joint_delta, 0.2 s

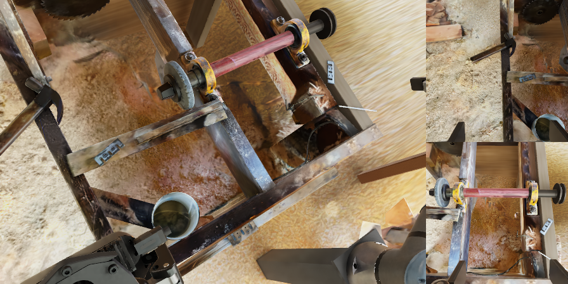R joints -71 -53 -113 -78 83 16, 371 -299 406, 45 2 -89, 3 -100 -1, 88. L joints -44 -53 -110 -84 69 41, 376 309 426, 50 2 -86, 0 -100 -2, 88. Camera 371 275 857, 13 -35 -93, -49 -84 25

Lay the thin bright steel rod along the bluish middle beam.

R485499488513508484500
